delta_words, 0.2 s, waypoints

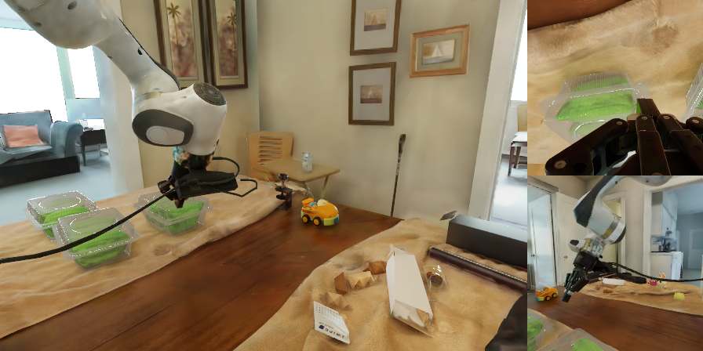R -225 295 816, -35 82 45, -82 -4 -57, 3. Camera 435, 0 27 96, 100 2 0

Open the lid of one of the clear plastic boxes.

R left 1 up 6 away 13 tipaway 3 ccw 2 tipleft 1 close 3
